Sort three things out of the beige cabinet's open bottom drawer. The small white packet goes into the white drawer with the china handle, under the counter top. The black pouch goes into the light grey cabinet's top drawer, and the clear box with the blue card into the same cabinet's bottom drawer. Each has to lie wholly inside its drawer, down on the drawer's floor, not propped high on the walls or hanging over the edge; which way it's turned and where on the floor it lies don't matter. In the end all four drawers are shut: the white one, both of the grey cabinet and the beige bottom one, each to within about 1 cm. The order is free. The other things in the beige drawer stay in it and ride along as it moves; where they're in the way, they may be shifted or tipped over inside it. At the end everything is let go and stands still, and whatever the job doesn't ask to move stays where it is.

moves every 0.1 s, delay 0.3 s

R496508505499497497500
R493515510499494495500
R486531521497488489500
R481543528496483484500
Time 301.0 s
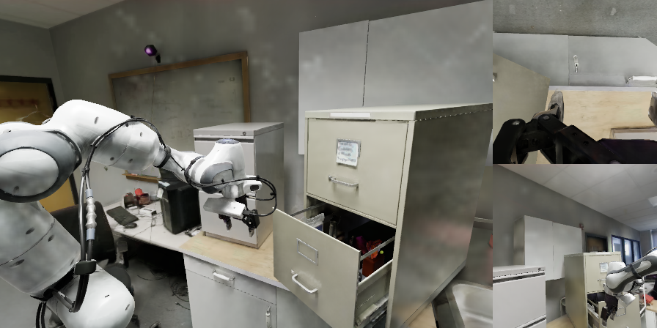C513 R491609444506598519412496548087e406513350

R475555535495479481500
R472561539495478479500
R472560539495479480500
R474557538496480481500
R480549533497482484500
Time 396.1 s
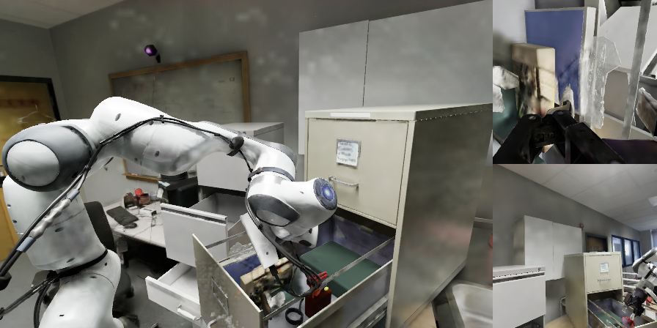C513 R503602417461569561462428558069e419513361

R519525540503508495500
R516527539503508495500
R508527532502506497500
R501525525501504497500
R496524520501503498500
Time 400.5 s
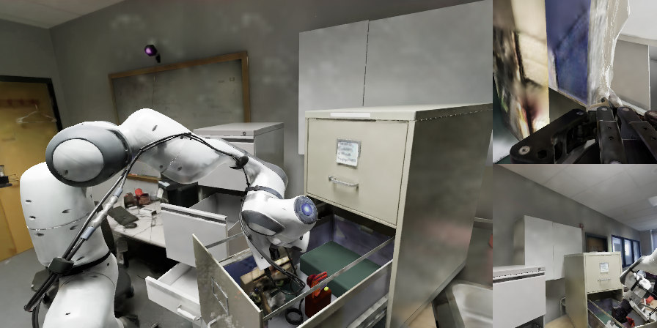C513 R507619439472569567463428559004e425515367

hold
R501493498
R503485496
R504475493
R503467490500500501496
R502458488500500502496
R501451487500500503496
R500441487502500505496
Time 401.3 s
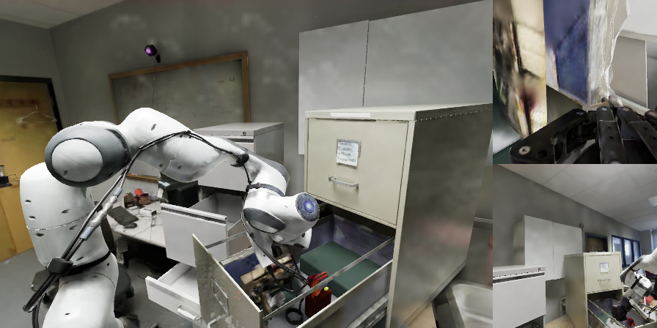C513 R509616439473569567462428558004e425515367

R500434487504500506496
R500427489507501508496
R501424490509501510496
R502422495512501512496
R504421499515501514496
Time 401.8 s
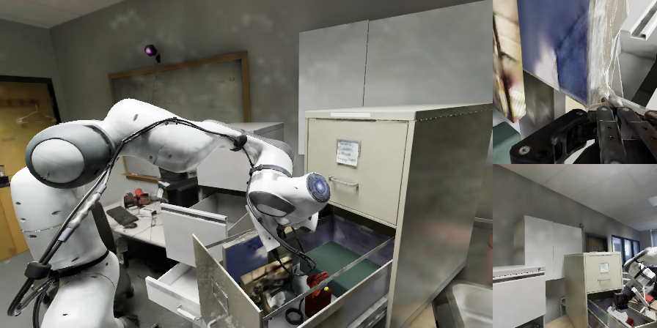C513 R512597436470564571463424553004e422514364

R505426501516501514496
R507432502515501514496
R505444507513501513496
R503454511512501512496
R499467515509501511496
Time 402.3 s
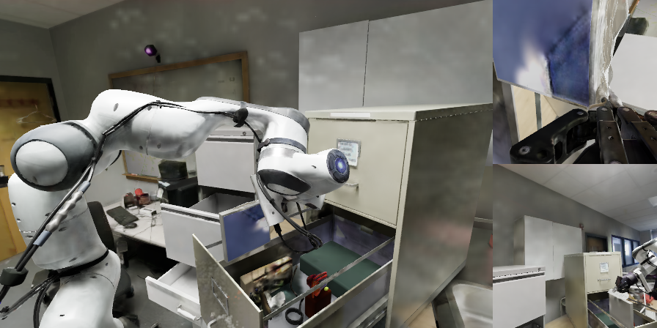C513 R512568433464547580472412539004e421514362

R496476516507500509496
R497485512505500507496
R499490510503500506496
R500494507501501505496
R501495506501501505496
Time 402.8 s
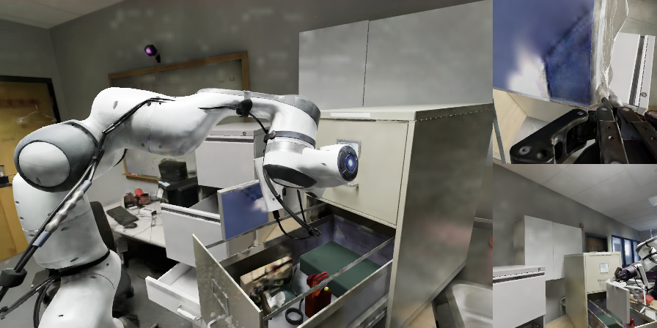C513 R512555436460533586480406527004e423514362

R501495506500501505496
R501495506500501505496
R500496505500501504496
R500497504
R500499502
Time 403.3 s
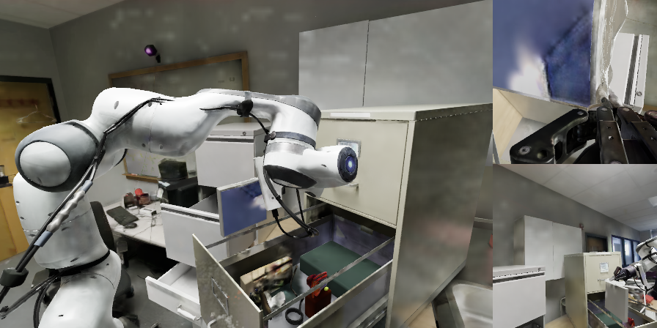C513 R511553437460530586482405525004e423514362

hold
hold
hold
hold
hold
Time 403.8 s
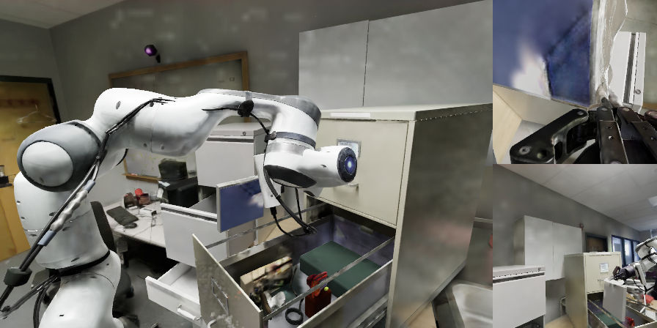C513 R511552438459529587485404525004e424514362

hold
hold
hold
hold
hold
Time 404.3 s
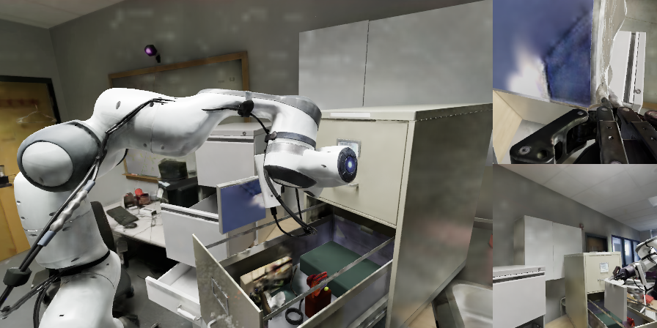C513 R511552438459529587485404525004e424514362

hold
hold
hold
hold
hold
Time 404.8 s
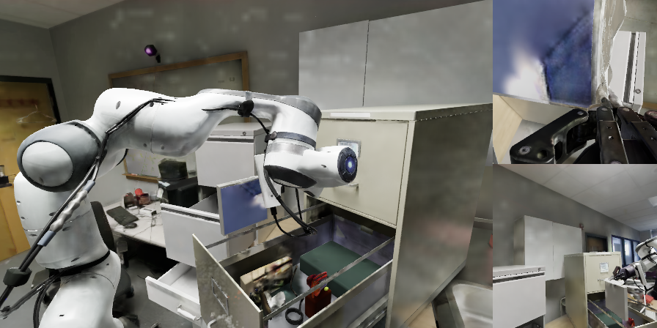C513 R511552438459529587485404525004e424514362

hold
hold
hold
hold
hold
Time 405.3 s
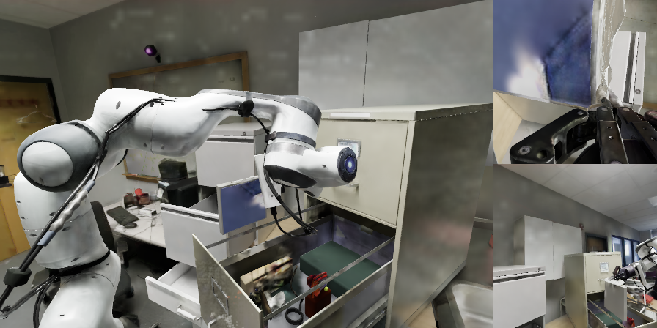C513 R511552438459529587485404525004e424514362

hold
hold
hold
hold
hold
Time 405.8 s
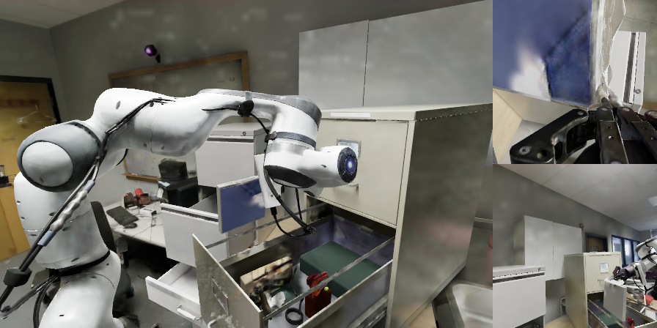C513 R511552438459529587485404525004e424514362

hold
hold
hold
hold
hold
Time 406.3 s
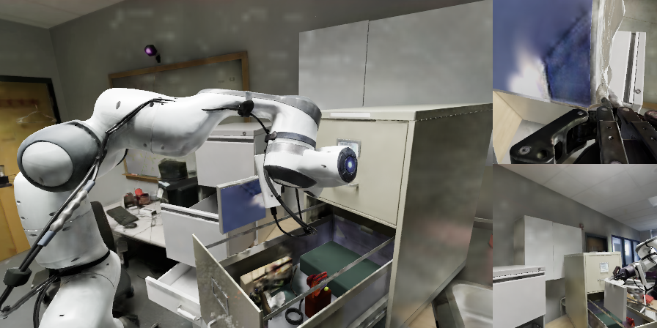C513 R511552438459529587485404525004e424514362

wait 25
R494500509501498500496
R487500519501496501496
R475500539502492502496
R465501555503490503496
R460502569503489503496
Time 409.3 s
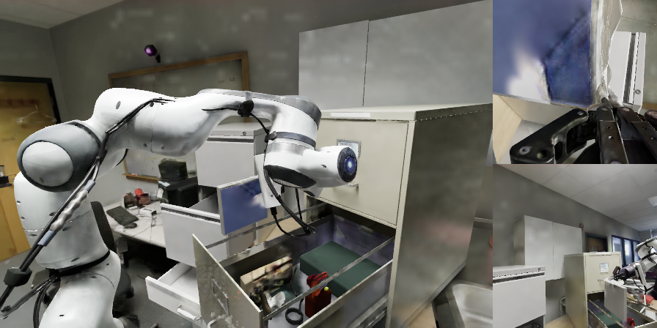C513 R511552439459529586485404525004e424514362

R461505577503490502496
R465508581501491501496
R469509582500492500496
R473509582499492500496
R476507583499493499496
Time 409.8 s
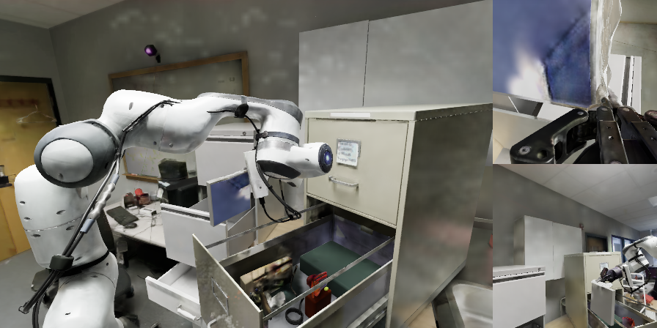C513 R497553460447527580482404521004e424514366

R479505585498493500496
R479505586497493500496
R479504588497493500496
R480505588497493500496
R480507588496492500496
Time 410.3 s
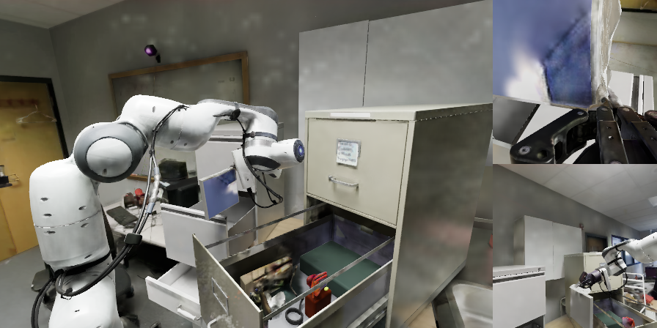C513 R483558491439531573476405519004e428516375

R480509588496492499496
R476511586494492496496
R472512584493493494496
R463512579491493491496
R456511575490494488496
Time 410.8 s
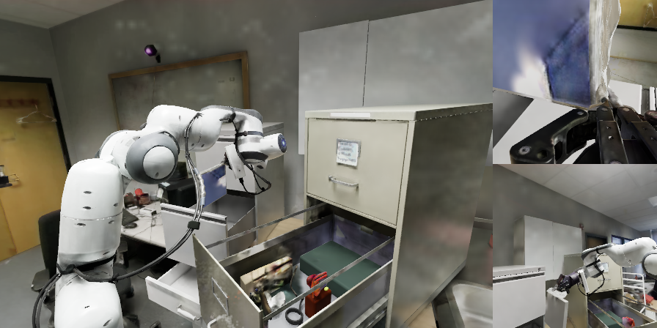C513 R470561521432534565471406519004e437523389

R448512568488496484496
R443513562488497481496
R443521554487498479496
R445529549487499478496
R459547540488500479496
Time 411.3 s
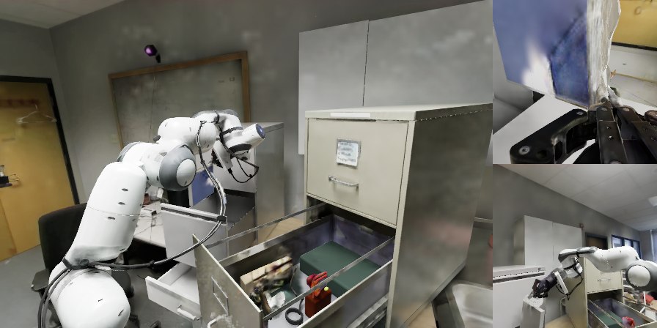C513 R451567547432551553455414525004e439533406

R470561534489501480496
R487576525490502483496
R499584517492503484496
R507588511493503486496
R510590505493503486496
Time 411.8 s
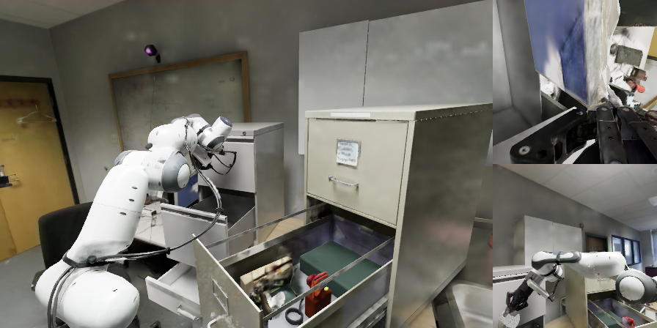C513 R429582561447575540433434534004e430541419

R509584501493502487496
R506576499494502488496
R504561499495501489496
R504549499496501491496
R504541499497502492496
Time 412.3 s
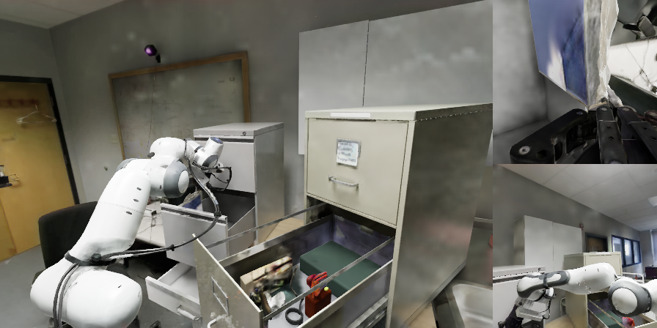C513 R429615564461586533423450540004e427548426

R505537499497502493496
R507533498497502493496
R507529498497502494496
R517521493498502494496
R526514488497502493496
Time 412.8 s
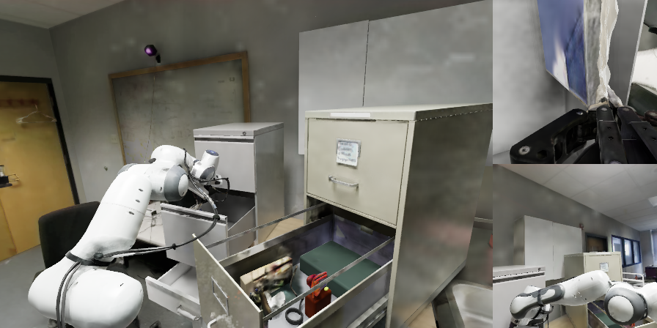C513 R428633564468590529419458542004e425552429

R536513482496502492496
R541514477496501491496
R541516474495501491496
R540518472495500491496
R537521472495499490496
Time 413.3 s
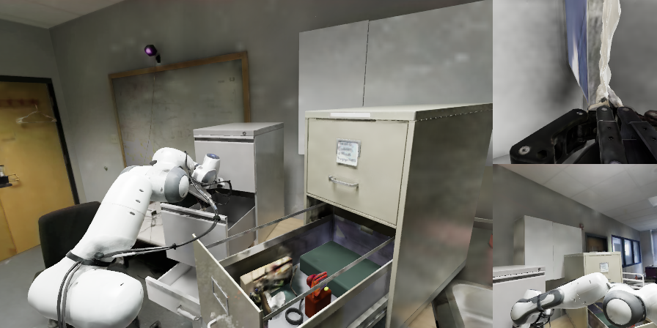C513 R435638562474593527418464544004e426553430

R535524473495499490496
R531528474494498489496
R529531476494498489496
R527533478494498488496
R527536481494498488496
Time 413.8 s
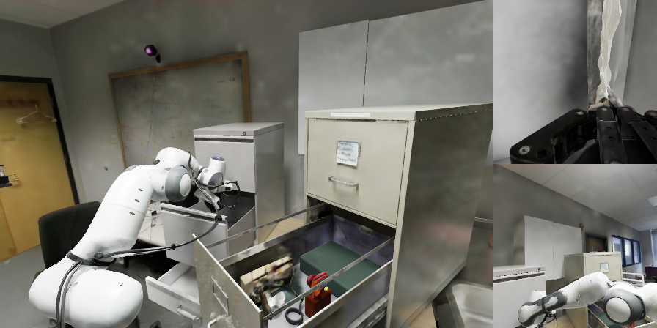C513 R448644556482596523416473547004e428553429

R524539484494499487496
R522542486494499487496
R518543489494500488496
R515543491495500489496
R512539493497500492496
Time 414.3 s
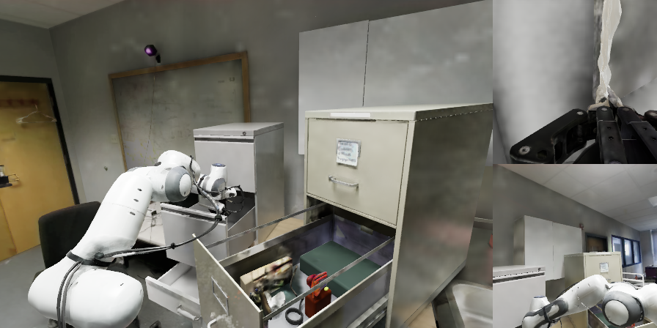C513 R459656548495599515412488547004e428554430

R510535494498500494496
R507524496499501496496
R505515497499501497496
R504507498499501497536
R503504498499500497536
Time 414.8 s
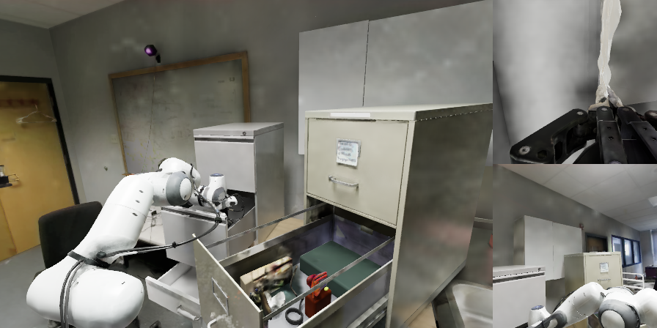C513 R463669546503599511412497547004e427559433

R503503498499500497534
R503503498499500497525
R503503499499501498516
R502503499500501499506
R501503499
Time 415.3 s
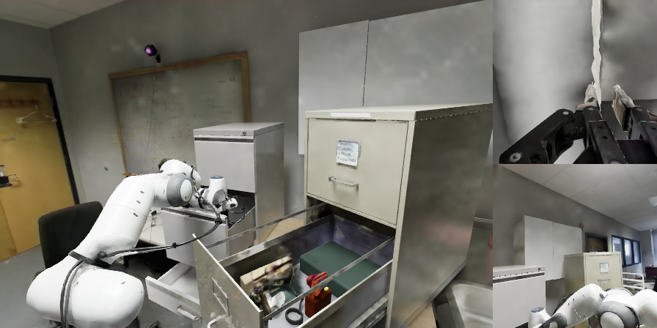C513 R464671545504599511412498547029e427560434

R501503499
R501503499
R500503499
R500502499
hold
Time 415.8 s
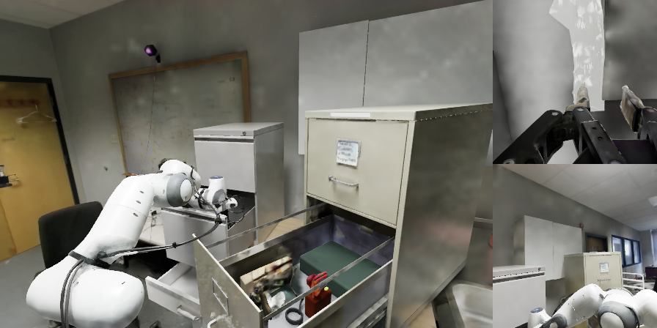C513 R464671545505599511412499547040e427560434

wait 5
R498489499
R496479499
R492458498
R487440495
R483424491
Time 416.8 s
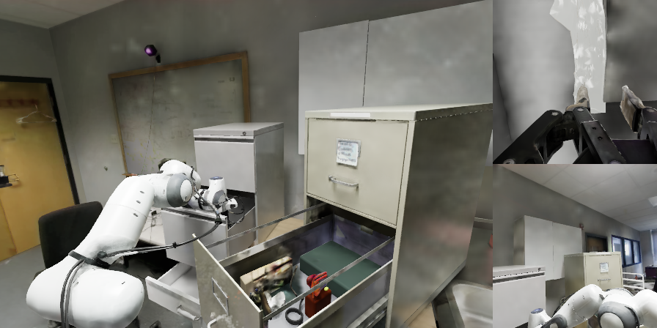C513 R464672545505599511412499547040e427560433

R481416486
R478414483498500500500
R475415482
R470419481500500499500
R467422481502500498500
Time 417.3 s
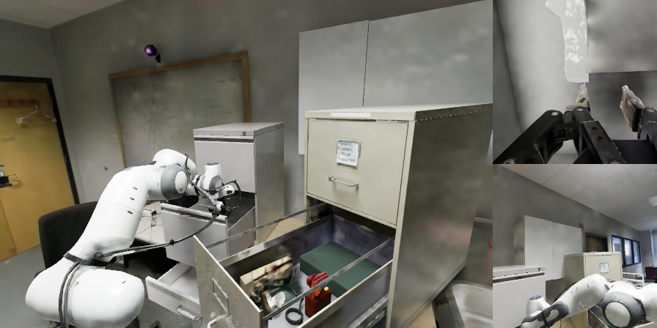C513 R461650547506599513412499547040e424551429

R463425479504499497492
R461427477505499497492
R457437471506500497489
R454446466507501498495
R450462458509501498491
